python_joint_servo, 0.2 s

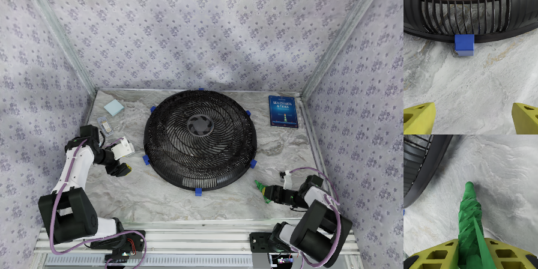R joints -34 76 26 -43 -49 -30, 191 -283 34, 38 64 -67, 7 -74 -67, 18. L joints 15 83 59 -58 29 75, 278 302 110, 24 -43 -87, -87 -49 0, 63. Camera -92 4 968, 51 -1 -86, 2 -100 2
right.servo_j([-0.600, 1.327, 0.446, -0.748, -0.851, -0.529])
right.gripper.move(0.018)
left.servo_j([0.254, 1.455, 1.031, -1.013, 0.505, 1.306])
left.gripper.move(0.063)

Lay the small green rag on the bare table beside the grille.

right.servo_j([-0.605, 1.334, 0.445, -0.770, -0.879, -0.542])
right.gripper.move(0.000)
left.gripper.move(0.064)
